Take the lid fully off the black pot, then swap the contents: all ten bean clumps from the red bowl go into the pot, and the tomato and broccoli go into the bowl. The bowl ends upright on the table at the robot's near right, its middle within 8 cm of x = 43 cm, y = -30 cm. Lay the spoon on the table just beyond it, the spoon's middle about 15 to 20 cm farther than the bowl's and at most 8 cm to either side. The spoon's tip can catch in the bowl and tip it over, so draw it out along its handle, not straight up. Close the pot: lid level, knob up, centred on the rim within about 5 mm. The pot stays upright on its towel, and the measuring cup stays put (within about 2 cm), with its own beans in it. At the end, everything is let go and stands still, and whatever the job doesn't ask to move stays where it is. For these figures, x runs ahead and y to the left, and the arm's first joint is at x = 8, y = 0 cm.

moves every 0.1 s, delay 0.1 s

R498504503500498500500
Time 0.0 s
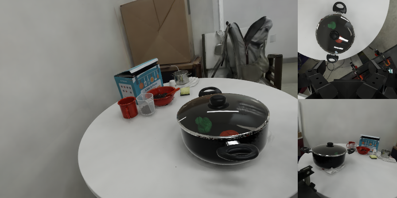C524 R554490356501600501600499506085

R493515509500493500500
R486532518500486500500
R480550524499479500500
R476565526499473500500
R474577522498469500500
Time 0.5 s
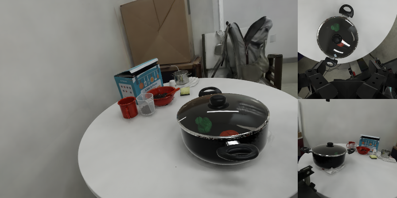C524 R548504365500600502596499529085

R474583516498467500500
R476585509498467499500
R480582501499468500500
R485575494499470500500
R490564490499474500500
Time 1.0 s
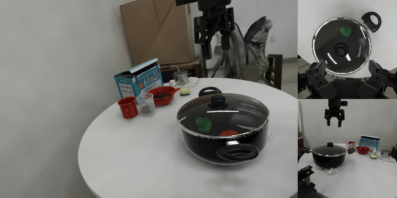C524 R538540370499600501570500571085

R494549489499480499500
R498531491499487499500
R500515494499494500500
R501506496
R501503497
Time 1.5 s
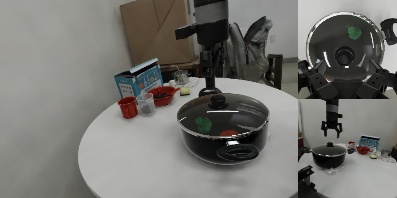C524 R536553367500600501555500584085

R502502497
R502502497
R502502497
R501501498
hold
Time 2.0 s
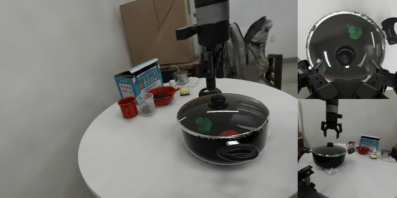C524 R536553367499600500555500584085

hold
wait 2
R500506499500500500481
R500512499500500500481
R499517499500500500481
R499517499500500500494
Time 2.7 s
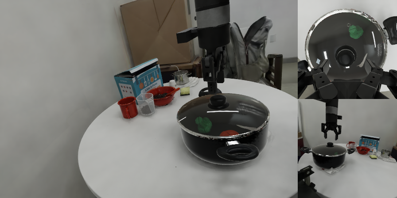C524 R536556366500600500555500584069

R499517498
R500516498
R499515498
R499512499
R499509499
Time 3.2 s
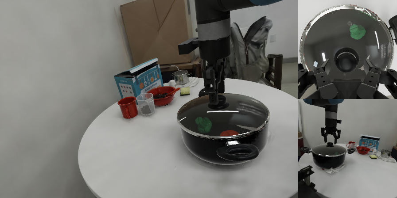C524 R536563366500600500555500584066

R500507500
R500504500500500500460
R499502500500500500460
R499499500500500500460
R499499500500500500460
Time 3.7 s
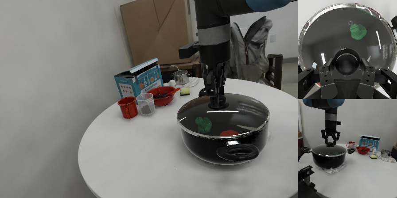C524 R536565366500600500555500584041

R500498500500500500460
R499498501500500500460
R499498501500500500460
R499498501
R499492501
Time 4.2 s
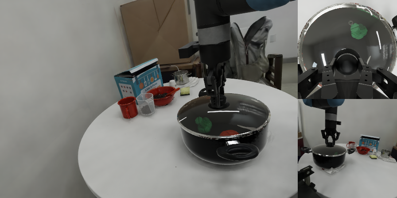C524 R536564365500600499555501584042

R499486501
R499482501
R499482502
R499482502
R499487502
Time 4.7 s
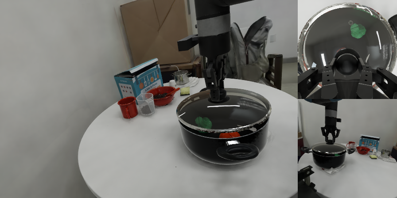C524 R536558365500600499555501584042

R499493501
R499498502
R499498502
R499498502
hold
hold
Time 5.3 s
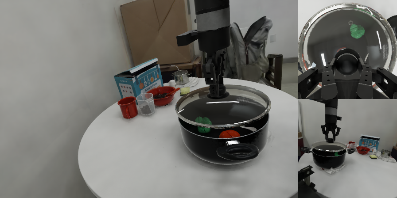C524 R536556366500600500555500584042

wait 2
R493499503
R475497510500498500490
R449494517500496500490
R423494520500494500490
R404496516500494500490
R393500508500493499490
